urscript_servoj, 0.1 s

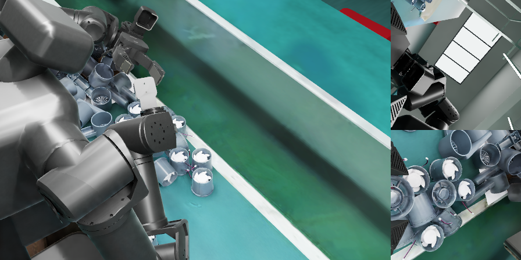R joints -12 -14 51 -140 25 89 47, 323 86 116, 27 59 -76, 92 -38 3, 60. L joints -44 65 -62 -97 85 18 -79, 331 117 295, -30 -94 16, -74 34 59, 79. Camera -176 -736 1137, 42 54 -72, 79 -61 0
servoj([-0.2165, -0.2439, 0.8985, -2.4366, 0.4382, 1.5549, 0.8193]) # right
rq_move(113) # right
servoj([-0.7612, 1.1430, -1.0759, -1.7014, 1.4773, 0.3228, -1.3861]) # left
rq_move(69) # left

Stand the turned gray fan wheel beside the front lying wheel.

servoj([-0.1134, -0.3400, 0.8372, -2.5286, 0.4411, 1.3304, 0.8248]) # right
rq_move(146) # right
rq_move(66) # left
